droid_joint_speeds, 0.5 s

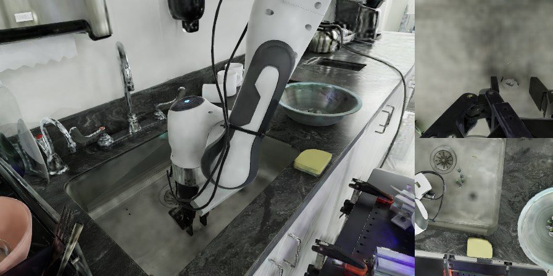R joints 17 38 6 -123 -7 160 40, 502 228 20, -1 2 -100, 23 97 2, 40. Camera 193 590 572, 50 -69 -52, -82 -57 -3

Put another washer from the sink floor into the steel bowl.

[-0.03, 0.00, 0.02, 0.00, -0.01, 0.00, 0.01, 0.53]
